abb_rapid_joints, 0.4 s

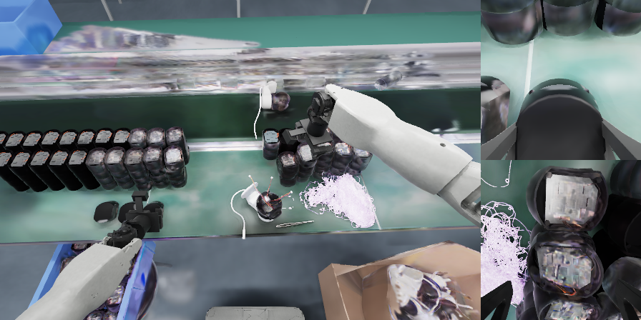R joints -50 -35 65 77 29 -20 82, 642 -170 170, 1 0 -100, 96 28 1, 89. L joints -17 47 -19 -98 56 21 -22, 461 382 23, 67 2 -74, 3 -100 0, 61. Torso joints -88. Base. Head 0 58. Camera 160 60 834, 54 1 -84, 0 -100 -1
T_ROB_R: MoveAbsJ [-50.3,-35.2,64.6,77.3,28.8,-20.3,82.2], vmax, fine, tool0;
T_ROB_R: g_MoveTo 89.0;
T_ROB_L: MoveAbsJ [-17.0,47.5,-19.1,-98.4,56.0,20.5,-21.9], vmax, fine, tool0;
T_ROB_L: g_MoveTo 60.7;
Set_torso [-87.9];
Set_base [0.0,0.0,0.0];
Set_head [0.0,57.9];

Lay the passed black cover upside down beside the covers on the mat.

T_ROB_R: MoveAbsJ [-50.3,-35.3,64.6,77.2,28.8,-20.3,82.2], vmax, fine, tool0;
T_ROB_R: g_MoveTo 89.8;
T_ROB_L: MoveAbsJ [-16.9,47.4,-19.1,-98.3,55.9,20.4,-21.9], vmax, fine, tool0;
T_ROB_L: g_MoveTo 43.6;
